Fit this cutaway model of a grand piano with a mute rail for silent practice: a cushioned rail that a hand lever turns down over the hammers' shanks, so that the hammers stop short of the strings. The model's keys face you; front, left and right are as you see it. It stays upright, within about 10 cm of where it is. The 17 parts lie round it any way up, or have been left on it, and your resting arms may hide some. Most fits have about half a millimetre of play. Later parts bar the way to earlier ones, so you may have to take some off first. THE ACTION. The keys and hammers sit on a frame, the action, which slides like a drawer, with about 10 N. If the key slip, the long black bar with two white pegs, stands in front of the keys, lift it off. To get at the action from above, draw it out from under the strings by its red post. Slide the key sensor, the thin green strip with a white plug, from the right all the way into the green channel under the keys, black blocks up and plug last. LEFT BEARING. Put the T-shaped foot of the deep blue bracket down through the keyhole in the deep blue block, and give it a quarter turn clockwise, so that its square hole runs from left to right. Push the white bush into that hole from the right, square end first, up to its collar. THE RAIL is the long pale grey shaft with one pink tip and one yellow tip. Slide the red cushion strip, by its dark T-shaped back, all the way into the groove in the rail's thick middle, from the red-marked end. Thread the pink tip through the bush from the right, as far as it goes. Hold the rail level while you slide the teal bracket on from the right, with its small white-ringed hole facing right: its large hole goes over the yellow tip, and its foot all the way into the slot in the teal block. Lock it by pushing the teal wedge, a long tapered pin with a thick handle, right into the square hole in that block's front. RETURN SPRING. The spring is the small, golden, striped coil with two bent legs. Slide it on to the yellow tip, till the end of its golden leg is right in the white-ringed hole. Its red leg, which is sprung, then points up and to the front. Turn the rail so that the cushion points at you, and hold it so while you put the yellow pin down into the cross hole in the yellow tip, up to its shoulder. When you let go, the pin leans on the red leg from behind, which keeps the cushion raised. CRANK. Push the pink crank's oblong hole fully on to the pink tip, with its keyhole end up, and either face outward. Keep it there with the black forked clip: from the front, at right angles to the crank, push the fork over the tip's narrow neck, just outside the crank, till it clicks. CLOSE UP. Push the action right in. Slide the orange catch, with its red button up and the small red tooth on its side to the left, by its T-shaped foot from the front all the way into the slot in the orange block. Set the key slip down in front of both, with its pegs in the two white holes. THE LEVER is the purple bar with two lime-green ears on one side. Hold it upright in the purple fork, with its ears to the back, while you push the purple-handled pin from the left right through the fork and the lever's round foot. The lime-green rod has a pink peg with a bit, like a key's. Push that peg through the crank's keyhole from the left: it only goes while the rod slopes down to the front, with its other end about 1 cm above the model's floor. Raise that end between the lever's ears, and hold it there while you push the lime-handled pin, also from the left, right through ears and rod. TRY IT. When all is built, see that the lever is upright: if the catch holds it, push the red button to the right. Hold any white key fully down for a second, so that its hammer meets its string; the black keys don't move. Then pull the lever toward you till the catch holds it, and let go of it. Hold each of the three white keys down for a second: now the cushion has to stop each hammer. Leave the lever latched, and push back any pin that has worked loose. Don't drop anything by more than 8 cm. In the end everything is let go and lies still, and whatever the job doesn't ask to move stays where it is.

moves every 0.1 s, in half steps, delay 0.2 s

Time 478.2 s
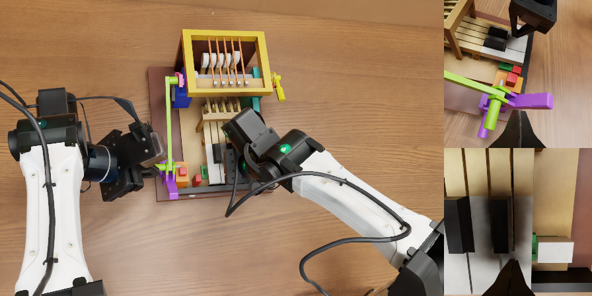C569 R556701298496599517600502510000 L513676289578562507525479406000

R509516493
R507512493
R507512493
R507512493
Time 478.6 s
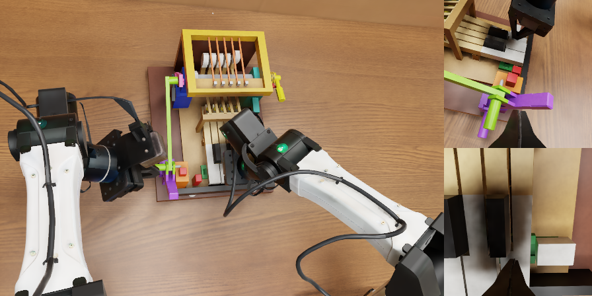C569 R556702297497599516600502510000 L513676289578562507525479406000

R507512493
R507512493
R507512493
R507512493
R507512493
R507512493
R507512493
R507512493
R507512493
R507512493
R500478500502500502500
R491444507507500507500
R489428507507500507500
R487414509509500509500
R469432513511500509500
R454456513509500509500
R444464512509500509500
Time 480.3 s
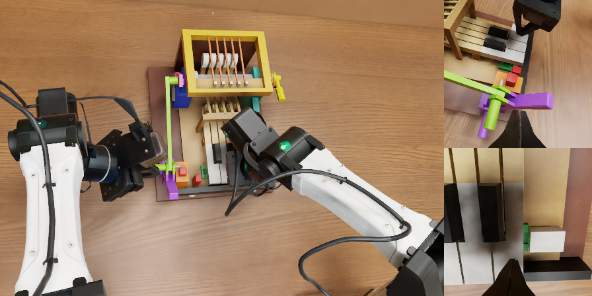C569 R558699296500599513600499509000 L513676289578562507525479406000

R439472504505500507500
R456488497504500504500
R472496497502500504500
R482492500
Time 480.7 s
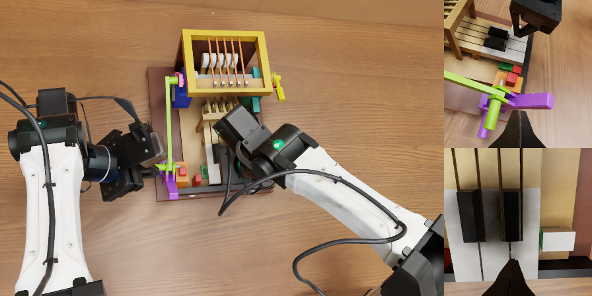C569 R554698296500599514600499509000 L513676289578563507525479406000

R484494500
R484496500504500504500
R484504500504500504500
R484510498
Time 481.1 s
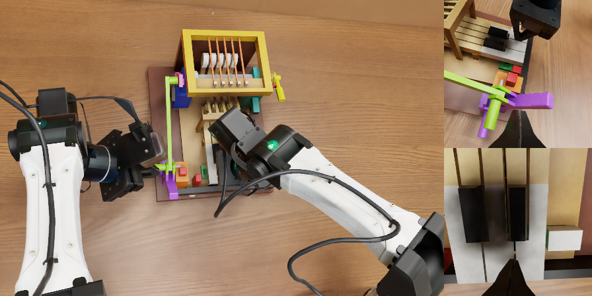C569 R553699296500599513600499509000 L513676289578563507526479406000

R486510499
R484508498
R486510499
R486514499
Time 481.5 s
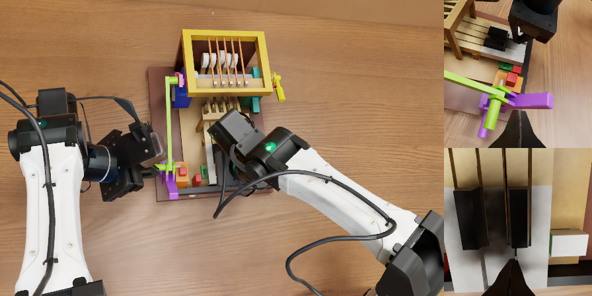C569 R553701296500599514600499508000 L513676289578563507526479406000

R486512497
R486510497
R486510497
R486510497
